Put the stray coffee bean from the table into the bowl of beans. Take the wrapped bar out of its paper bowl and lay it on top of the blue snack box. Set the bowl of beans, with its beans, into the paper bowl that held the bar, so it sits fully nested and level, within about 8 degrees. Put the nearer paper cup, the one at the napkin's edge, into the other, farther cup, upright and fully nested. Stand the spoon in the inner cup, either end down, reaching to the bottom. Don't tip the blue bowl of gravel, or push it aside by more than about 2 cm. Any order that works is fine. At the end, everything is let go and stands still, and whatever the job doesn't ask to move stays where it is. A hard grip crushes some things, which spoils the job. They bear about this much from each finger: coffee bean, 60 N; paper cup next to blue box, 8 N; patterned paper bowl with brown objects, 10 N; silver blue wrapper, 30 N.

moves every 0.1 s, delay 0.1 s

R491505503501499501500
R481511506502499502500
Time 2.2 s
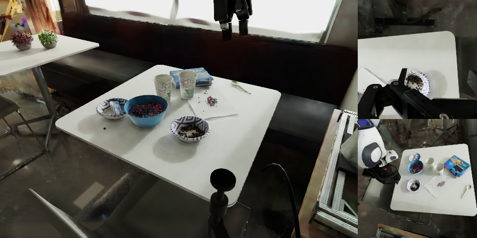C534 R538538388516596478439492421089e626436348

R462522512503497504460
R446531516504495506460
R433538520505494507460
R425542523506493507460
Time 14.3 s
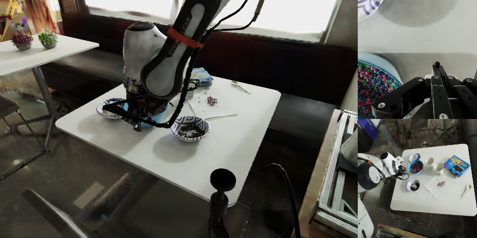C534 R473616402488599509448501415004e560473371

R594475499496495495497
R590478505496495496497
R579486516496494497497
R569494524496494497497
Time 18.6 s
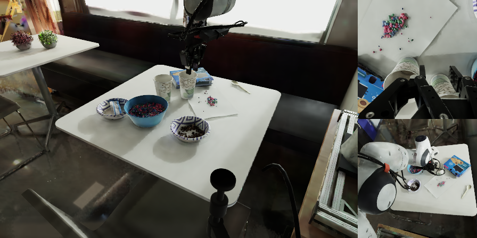C534 R516588469498600503432501427041e586460393

R490525559497506498500
R489535538497504498500
R489533518497502498500
R490524507497500498500
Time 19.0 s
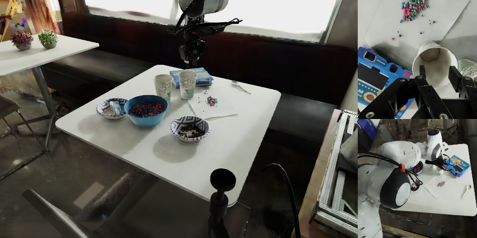C534 R516594483499600502428501430041e583469401

R491514504
R493507502
R494504501
R495505500
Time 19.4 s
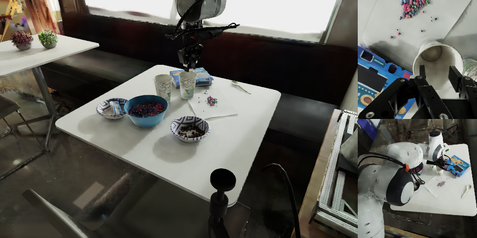C534 R515596484500600501428500430041e581473403

R495506500
R497506500
R499505501
R500502501
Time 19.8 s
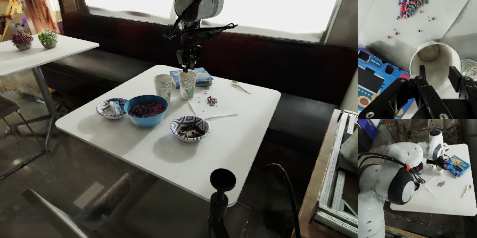C534 R513597484500600499428500430041e580474403

hold
R501498500
R502498500
R502498499
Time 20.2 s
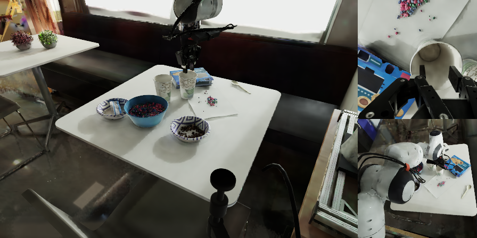C534 R513598485501600499428500430041e580475403

R501499499
R501499498
R501499498
R501499498
R501499498
R498506498
R496513498
R496520498
R496525499
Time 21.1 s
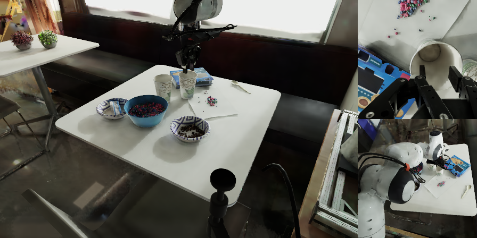C534 R513599484501600499428500430041e579476404

R496521502
R495515505
R493509507503500502515
R493505508503500502515
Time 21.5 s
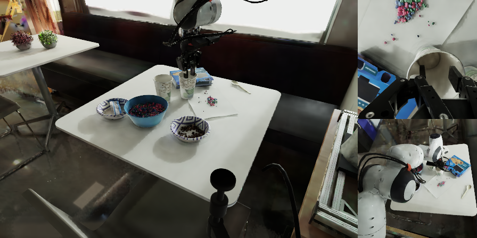C534 R514603482502600497429500430044e579477404

R493504508503500502511
R495504506
R496507504
R498509502
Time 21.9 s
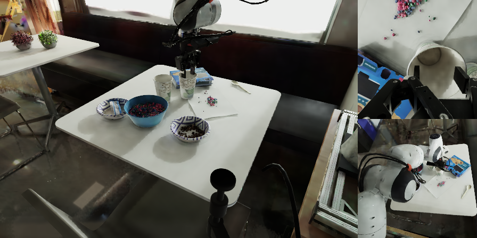C534 R513604484501600500429500430055e578478405

R499510501
R500509501
R500509501
R500509500
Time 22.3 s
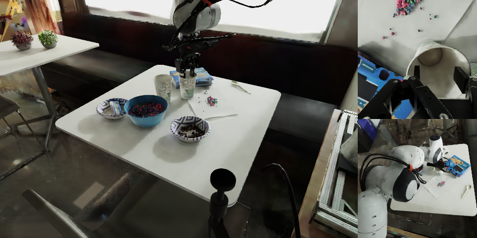C534 R512606484500600500429500430055e578480405

R500510500
R500513500
R501512499
R501512499
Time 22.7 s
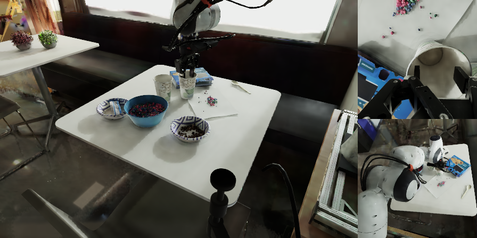C534 R512607485500600500429500430055e578480405

R501511499
R501511499
R501502499
R501494499
R501474498
R501455498
R496431495
R494412490
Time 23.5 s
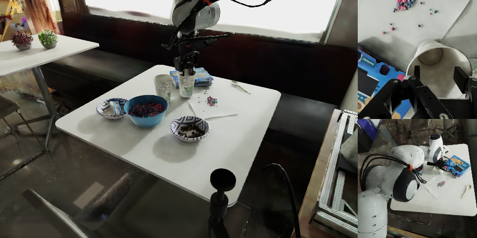C534 R510601486499600502429500430055e578478404

R483407483
R473409477498501498500
R458430471498502498500
R446450467498502497500
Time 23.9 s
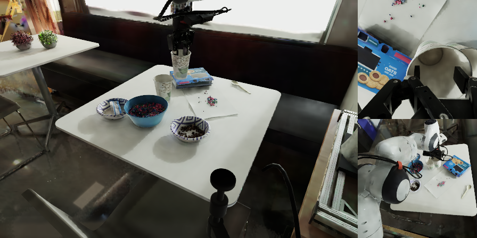C534 R501576483498600502430500429055e578471399

R448477470498502497500
R453495477498502497500
R472512489499503497500
R489520499499503497500
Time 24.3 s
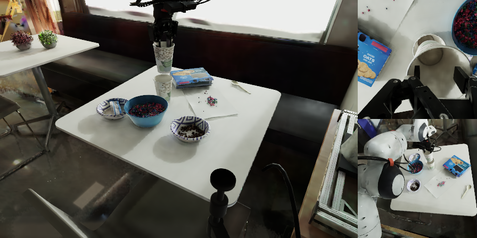C534 R484571473498600500430499428055e573474396

R500514504499503497500
R504504506500503498500
R504495506500503498500
R505491505500503499500
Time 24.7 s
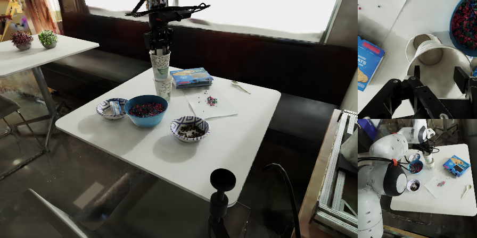C534 R483577473499600500430499428055e571478397

R506490504
R507492503500502498500
R507493502
R506494500
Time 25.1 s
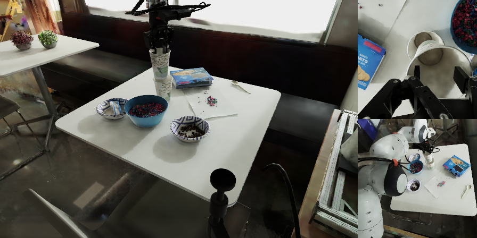C534 R483576475499600500429499430055e571478397

R503496498
R502497497
R501498497
R501499498
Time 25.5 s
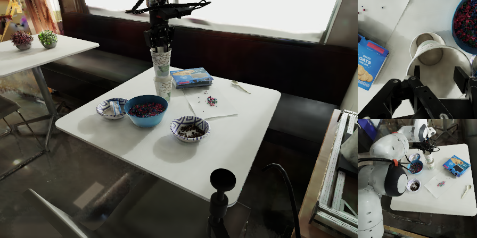C534 R484575475500600500429500430055e571478398

R501499499
R502499499
hold
hold
hold
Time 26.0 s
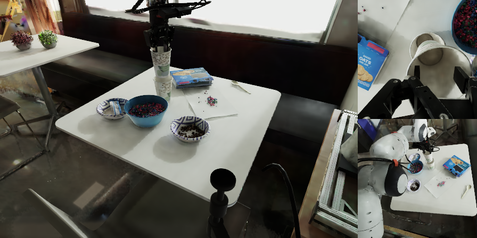C534 R484575475500600500429500430055e571478398

hold
hold
hold
hold
hold
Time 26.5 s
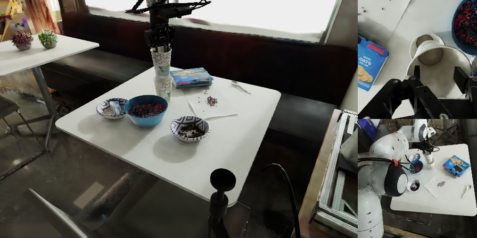C534 R484575474501600499429500430055e571478397

hold
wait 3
R498509503
R498518505
R498531506
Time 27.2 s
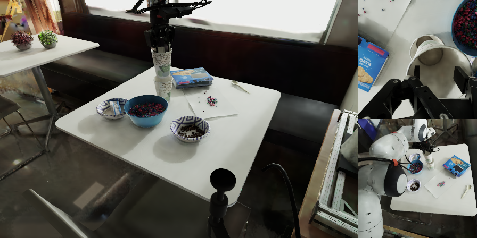C534 R485576474501600499429500430055e571478398

R495543508
R493554509
R492560509
R491555509
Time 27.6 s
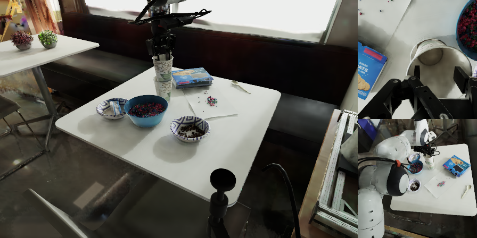C534 R486588474502600499428500430055e570482399

R491546509
R490534509
R490526510
R489521510
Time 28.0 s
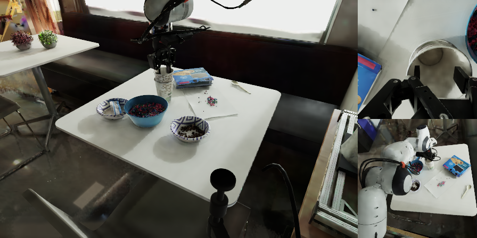C534 R486599474502600498429500430055e568488401

R490521510
R490517510
R490513509
R490509509502500502486
